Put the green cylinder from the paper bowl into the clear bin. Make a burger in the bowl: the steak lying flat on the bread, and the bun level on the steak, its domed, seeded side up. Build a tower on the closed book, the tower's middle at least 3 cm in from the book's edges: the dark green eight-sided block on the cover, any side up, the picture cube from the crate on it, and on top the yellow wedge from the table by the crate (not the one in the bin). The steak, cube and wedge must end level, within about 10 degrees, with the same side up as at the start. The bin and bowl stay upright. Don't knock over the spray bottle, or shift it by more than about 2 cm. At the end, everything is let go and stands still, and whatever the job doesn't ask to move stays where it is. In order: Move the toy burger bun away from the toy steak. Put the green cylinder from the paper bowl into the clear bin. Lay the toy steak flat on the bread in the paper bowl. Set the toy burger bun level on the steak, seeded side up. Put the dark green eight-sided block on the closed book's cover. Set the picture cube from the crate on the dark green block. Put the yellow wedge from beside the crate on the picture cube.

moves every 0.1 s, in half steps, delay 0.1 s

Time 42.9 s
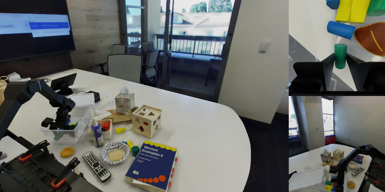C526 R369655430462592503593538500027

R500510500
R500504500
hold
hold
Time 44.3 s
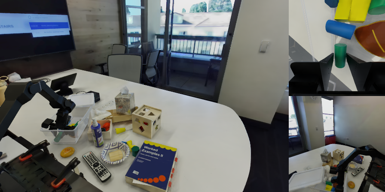C526 R369656430462592503593538500039

hold
hold
hold
hold
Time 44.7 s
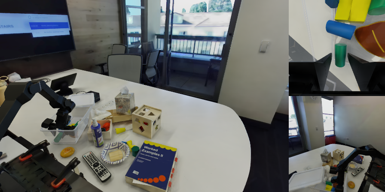C526 R369656430462592503593538500043

hold
R502488499
R503476501
R503470501
R504468500
R504474498
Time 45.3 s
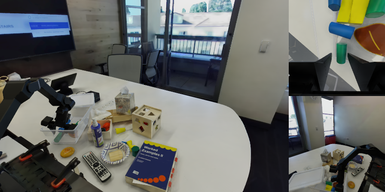C526 R369652430462592503593538500043

R502480499
R503480501
R500488500
R500494500
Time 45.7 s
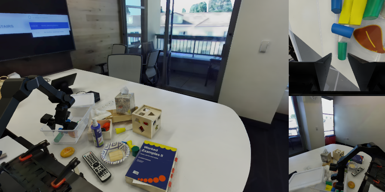C526 R370648430462592503593538500043

hold
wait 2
R504490512506490495500
R511472532516472483500
R514464542518466478500
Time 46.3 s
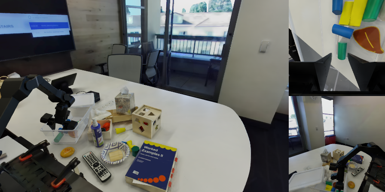C526 R370647430463593503593537502043

R506476526511480486500
R501494506503494496500
R501504497
hold
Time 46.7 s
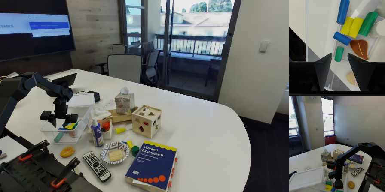C526 R371643436471596506594527520043

hold
R501500502500498500500
R507502505503488492500
R515508513504474485500
R522510518505462478500
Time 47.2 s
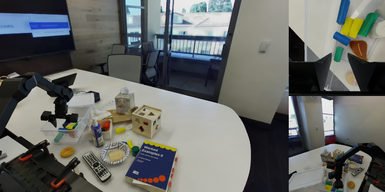C526 R372643436473596505594525525043

R528508520504454471500
R532508520503448470500
R533506522502444468500
R533504517498444470500
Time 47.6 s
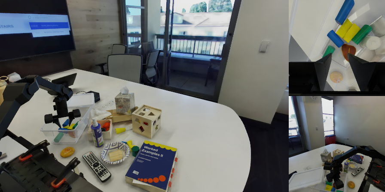C526 R377645439489599502586509550043

R532500515497448470500
R528500511494456474500
R522498509495466480500
R513500505496478488500
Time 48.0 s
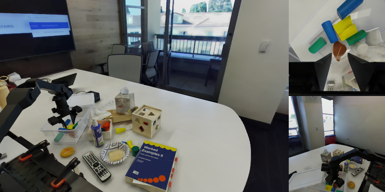C526 R383646442509600499561495579043

R505500502500490496500
hold
hold
hold
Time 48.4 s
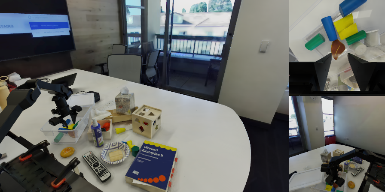C526 R384646443513599499555494583043

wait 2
R500510500
R498522501
R500520500
R500520500
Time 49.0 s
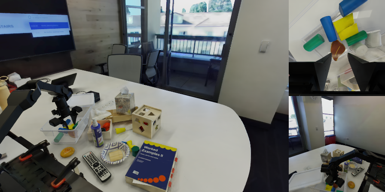C526 R384648443513599499555494583043

R500518500
R500520500
R500520500
R501516502
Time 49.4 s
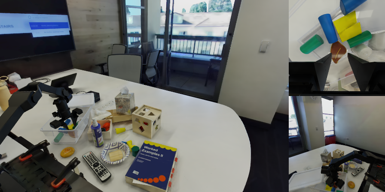C526 R384651443513599499555494583043

R500516500
R501512502
R501510502
R498512501
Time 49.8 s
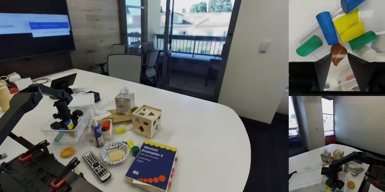C526 R384654443513599499555494583043

R498510501
R500506500
hold
hold
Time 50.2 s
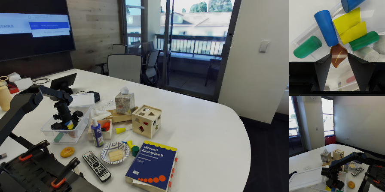C526 R384656443513599499555494583043

R500502500498500501511
R500502500498500501511
R500500500500500500506
hold
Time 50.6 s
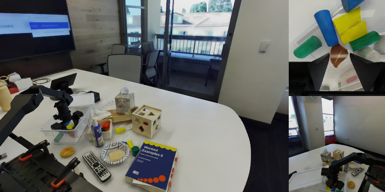C526 R384656443513599498555494583055

hold
hold
hold
hold
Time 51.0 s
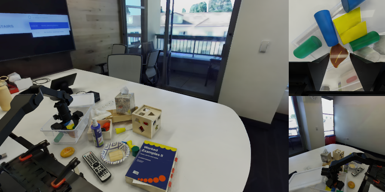C526 R384656443513599499555494583055

R499502498500500500520
R500500500500500500520
R500500500500500500510
hold
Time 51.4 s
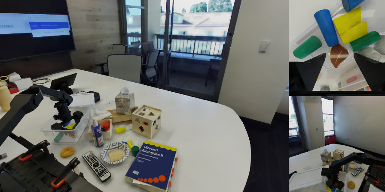C526 R384656443513599499555494583076

hold
hold
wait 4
R500500500500500500493
R502502499498500501493
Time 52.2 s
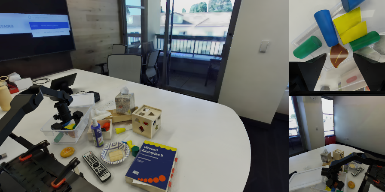C526 R384656443513599499555494583073

R500500500
hold
hold
hold
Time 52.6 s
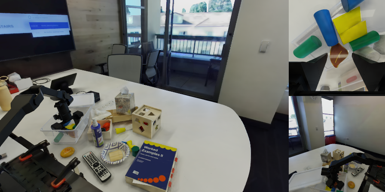C526 R385656443513599498555494583067

hold
R500504500
R500508500
R500510500
R500508500
R500508500
R500508500
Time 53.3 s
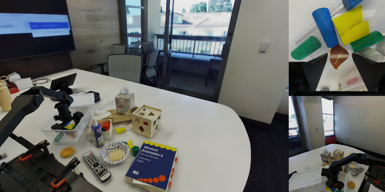C526 R385658443513599498555494583066

R500510500
R498510501
R498506501
hold
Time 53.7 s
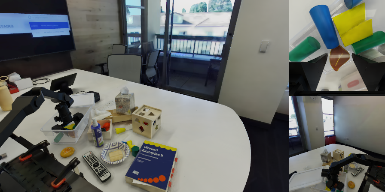C526 R385659443513599498555494583066

hold
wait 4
R501500502502500499492
R500500500500500500492
R500500500500500500485
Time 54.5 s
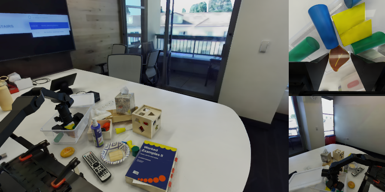C526 R385660443513599499555494583059

R500500500500500500485
R501502497500500500485
R499500498500500500485
R500500500500500500492
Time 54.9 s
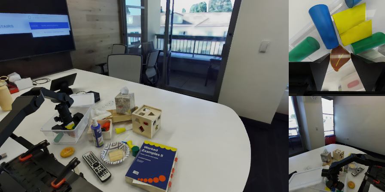C526 R385660443513599499555494583051

R500500500500500500492
R500488500500500500492
R500476500
R500468500
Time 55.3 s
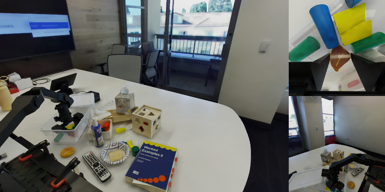C526 R385659443513599499555494583051

R500468500
R500474500
R500474500
R500472500
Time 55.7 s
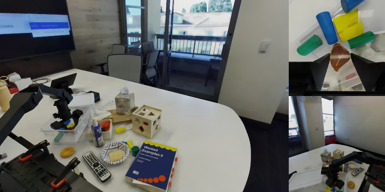C526 R385653443513599499555494583051

R500468500
R500466500
R500470500
R500480500
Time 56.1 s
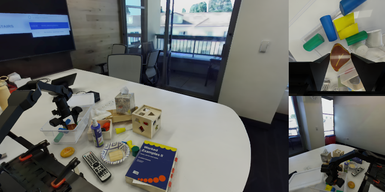C526 R385648443513599499555494583051

R500492500
hold
hold
hold
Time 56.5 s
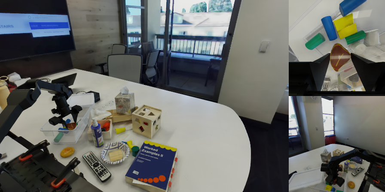C526 R385645443513599499555494583051

hold
R504478500500502500490
R519422497502508499490
R534358492504516500490
R545324478507522501490
R540336469507520501490
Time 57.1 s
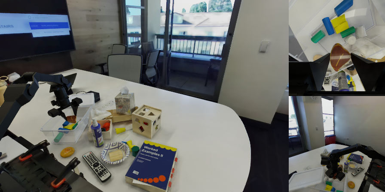C526 R389627442513599499560493579051

R526390472503514501490
R511454486
R503490496
hold
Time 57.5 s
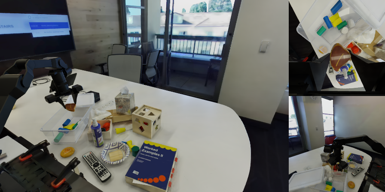C526 R394608438512599500567491574051

hold
hold
R517500498502506499490
R561498492502524499490
R619494479504548500490
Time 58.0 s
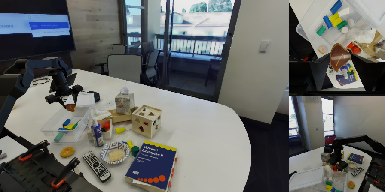C526 R394608438512599500567491573051

R667492462507566501490
R691490439509578500490
R695492420509584500490
R683490405509582500490
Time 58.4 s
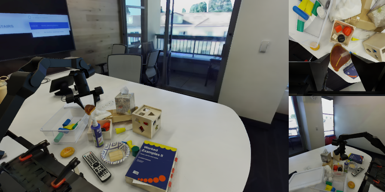C526 R424607431512599499591489540051

R657492402509572500490
R617494416506558499490
R568496444504536498490
R527496478502514499490
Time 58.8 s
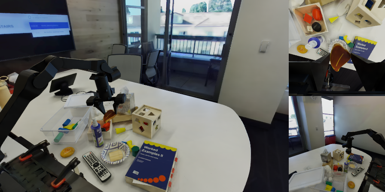C526 R459605411512599498598488486051

R503500496
hold
hold
hold
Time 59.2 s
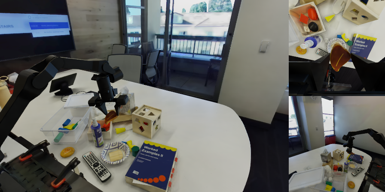C526 R460605409512599498598487482051

hold
R506526499498502501490
R519592493494508505490
R526670476489514510490
R521714456487518513490
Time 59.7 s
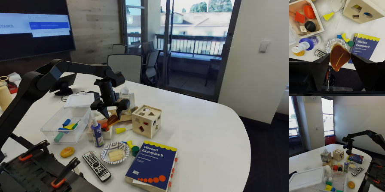C526 R462616408511599496597489480051

R509698446487516513490
R501634457491512509490
R500556482497506504490
R502510499
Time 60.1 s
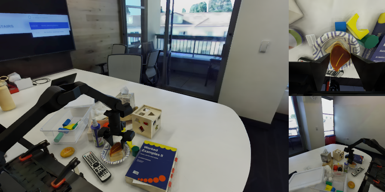C526 R464649399503599487596494471051

R500498504
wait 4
R500506500
R500512500
R502516499
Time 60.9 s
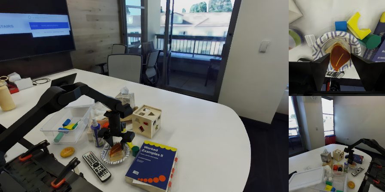C526 R464650399502599487595494471051

R499516498
R500514500
R500514500
R500512500
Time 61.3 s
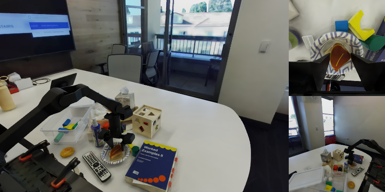C526 R464653399502599487595494471051

R499510498
R500510500
R500512500
R499512498
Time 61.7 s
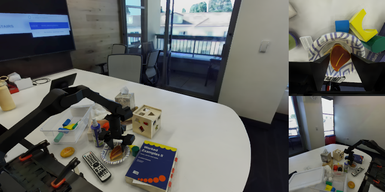C526 R464655399502599488595494471051

R500510500
R499510498
R500510500
R500510500
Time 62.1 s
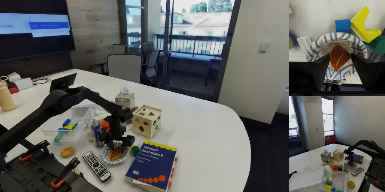C526 R464657399502599488595494471051

R500510500
R500506500
R499504498
hold
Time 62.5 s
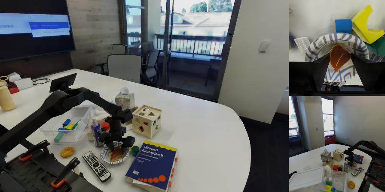C526 R464658399502599488595494471051

hold
hold
R500502500500500500515
R497502499498500501515
R500500500500500500512
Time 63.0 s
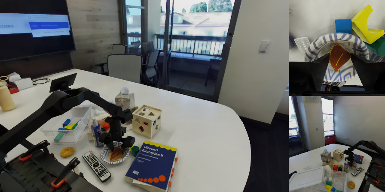C526 R464658399502599488595494471061

hold
hold
hold
hold
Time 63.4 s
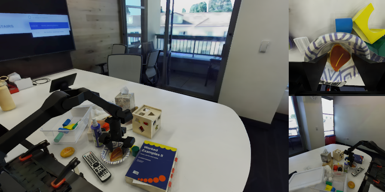C526 R464658399502599487595494471065

R500488500
R500476500
R499470498
R500470500
R499470498
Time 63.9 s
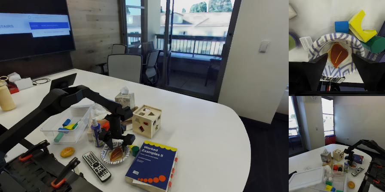C526 R464654399503599488595494471065

R499478498
R500484500500500500521
R500482500500500500521
R500488500499500498511
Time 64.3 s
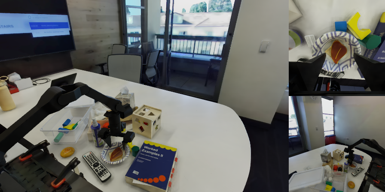C526 R464649399502599488595494471082

R500494500
hold
hold
hold
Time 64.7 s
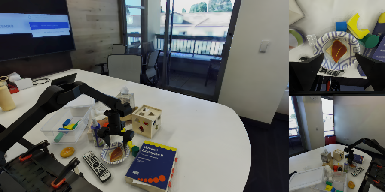C526 R464648399503599487596494471086

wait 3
R505474524504496496500
R513406581516488483500
R513320639533478468500
R497262662543472461500
R476264637541474466500
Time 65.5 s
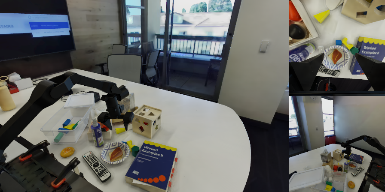C526 R466625418517598503596484478086

R472334583529482477500
R486428531513494489500
R499490503
R503504496
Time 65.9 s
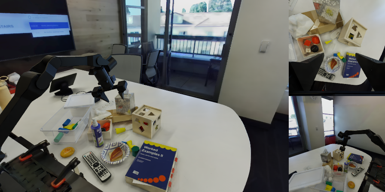C526 R462596434530593522595473485086

hold
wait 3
R487508511500496500500
R451534544501484497500
R401562580502470495500
